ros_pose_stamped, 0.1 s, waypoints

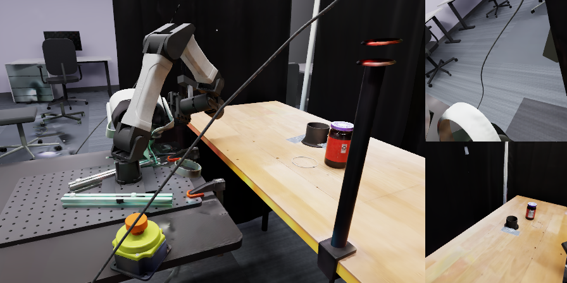R 142 279 74, -72 63 -31, 69 57 -45, 43. Camera 8 -718 398, 28 89 -37, 95 -30 0
pose: {position: {x: 0.1425, y: 0.2788, z: 0.0742}, orientation: {x: -0.459, y: -0.666, z: -0.066, w: 0.584}}
gripper: {position: 0.0426}

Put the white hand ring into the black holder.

pose: {position: {x: 0.1421, y: 0.2793, z: 0.0725}, orientation: {x: -0.463, y: -0.662, z: -0.074, w: 0.585}}
gripper: {position: 0.0444}
